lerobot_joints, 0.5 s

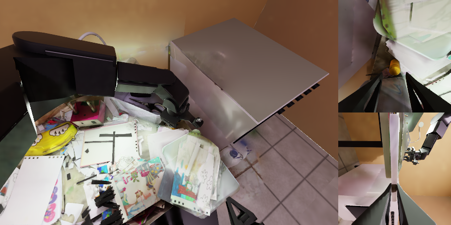R joints 41 32 31 -79 89 -59 13, 189 -181 18, 87 50 -4, 4 3 100, 12. L joints 69 -12 -106 82 47 -43 -58, 471 -4 63, 1 -1 -100, -82 57 -1, 51. Torso joints 20. Base. Camera 218 24 565, 50 -1 -86, -1 -100 1
{"right_j1.pos": 41.2, "right_j2.pos": 31.7, "right_j3.pos": 31.1, "right_j4.pos": -78.9, "right_j5.pos": 89.5, "right_j6.pos": -58.7, "right_j7.pos": 13.1, "right_grip.pos": 12, "left_j1.pos": 68.8, "left_j2.pos": -11.6, "left_j3.pos": -106.2, "left_j4.pos": 82.0, "left_j5.pos": 47.5, "left_j6.pos": -43.2, "left_j7.pos": -58.2, "left_grip.pos": 51, "t1.pos": 19.6, "forward.pos": 0.0, "left.pos": 0.0, "turn_left.pos": 0.0}

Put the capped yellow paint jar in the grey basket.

{"right_j1.pos": 41.2, "right_j2.pos": 31.7, "right_j3.pos": 31.1, "right_j4.pos": -78.9, "right_j5.pos": 89.5, "right_j6.pos": -58.7, "right_j7.pos": 13.1, "right_grip.pos": 0, "left_j1.pos": 65.7, "left_j2.pos": -10.3, "left_j3.pos": -107.3, "left_j4.pos": 77.3, "left_j5.pos": 43.3, "left_j6.pos": -43.2, "left_j7.pos": -54.7, "left_grip.pos": 46, "t1.pos": 19.6, "forward.pos": 0.0, "left.pos": 0.0, "turn_left.pos": 0.0}
